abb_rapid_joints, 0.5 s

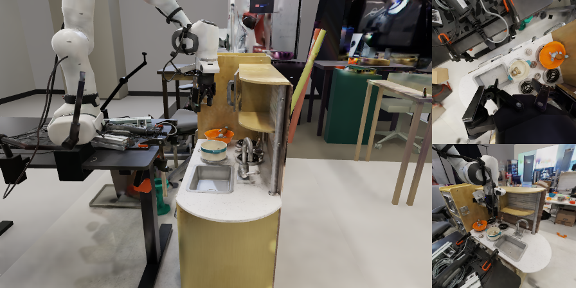R joints 13 14 -10 -132 13 141 16, 502 45 266, -8 10 -99, 40 91 6, 88. Camera 664 -1162 564, -8 93 -35, 100 9 0
MoveAbsJ [12.8,14.1,-9.7,-132.3,12.8,141.1,16.0], vmax, fine, tool0;
g_MoveTo 87.8;

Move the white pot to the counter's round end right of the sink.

MoveAbsJ [20.2,31.8,-11.8,-131.1,18.7,161.1,21.6], vmax, fine, tool0;
